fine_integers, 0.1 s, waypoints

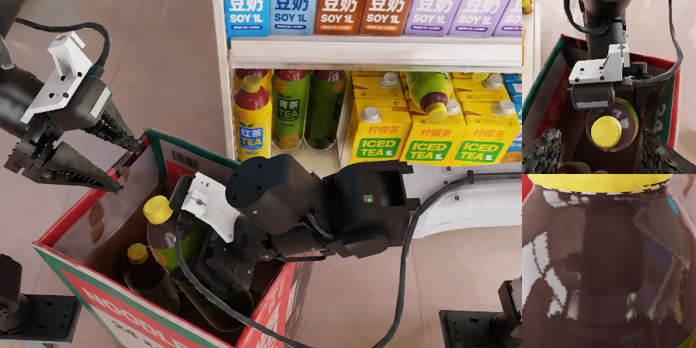R 5 88 391, 9 81 -58, 98 -18 -10, 69. L 22 142 549, -12 -76 -64, -98 20 -5, 51. Camera -267 -15 925, 60 2 -80, 4 -100 0
538,8841,39051,-18245,-14492,-8461,6912,2212,14214,54889,14875,-18701,7491,5084

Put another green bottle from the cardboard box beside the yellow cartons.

627,9278,42617,-17616,-13893,-9088,2768,2608,14918,51215,15955,-19394,6131,5128
